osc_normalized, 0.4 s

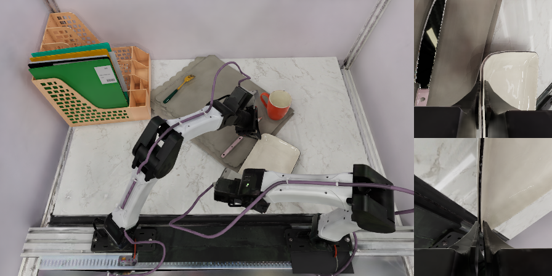R 110 -142 85, 37 -20 -91, 78 -45 42, 5. L 354 -141 54, 20 -65 -73, -31 -75 59, 4. Camera -161 20 950, 49 2 -87, 0 -100 -2

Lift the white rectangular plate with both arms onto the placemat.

[0.172, 0.049, 0.024, 0.000, 0.001, 0.228, 1.00, 0.127, 0.259, 0.027, 0.003, 0.002, 0.227, 1.00]
